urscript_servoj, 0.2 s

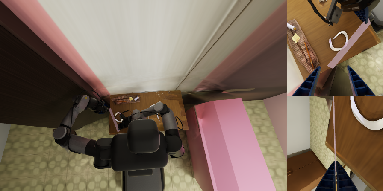R joints -77 -15 106 -86 82 -15 141, 149 209 59, -28 67 -69, 24 -64 -73, 2. L joints -40 81 -38 -92 -68 -80 14, 326 302 198, -12 -44 -89, -89 45 -10, 55. Camera 62 -34 1324, 32 -2 -95, -6 -100 0
servoj([-1.3483, -0.2601, 1.8421, -1.5048, 1.4268, -0.2543, 2.4672]) # right
rq_move(250) # right
servoj([-0.7035, 1.4222, -0.6666, -1.6076, -1.1890, -1.3997, 0.2423]) # left
rq_move(115) # left

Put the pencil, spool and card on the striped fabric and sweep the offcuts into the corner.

servoj([-1.2989, -0.2430, 1.8246, -1.4604, 1.4094, -0.2736, 2.4100]) # right
rq_move(255) # right
servoj([-0.8004, 1.4305, -0.7768, -1.5341, -1.1407, -1.4147, 0.2756]) # left
rq_move(113) # left
